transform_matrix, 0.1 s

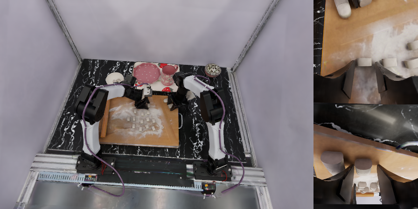R 362 -88 32, -8 12 -99, -92 -39 3, 44. L 361 59 40, -2 -83 -56, -100 1 2, 40. Camera -162 1 934, 51 0 -86, 4 -100 2
right matrix: 0.384 -0.920 -0.083 0.362 -0.911 -0.392 0.125 -0.088 -0.147 0.028 -0.989 0.032; gripper: 0.044
left matrix: 0.010 -1.000 -0.018 0.361 -0.563 0.009 -0.826 0.059 0.826 0.018 -0.563 0.040; gripper: 0.040

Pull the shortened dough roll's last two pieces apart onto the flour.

right matrix: 0.391 -0.918 -0.072 0.368 -0.909 -0.397 0.129 -0.093 -0.147 0.015 -0.989 0.037
left matrix: 0.015 -1.000 0.007 0.363 -0.567 -0.015 -0.823 0.056 0.823 0.008 -0.567 0.056
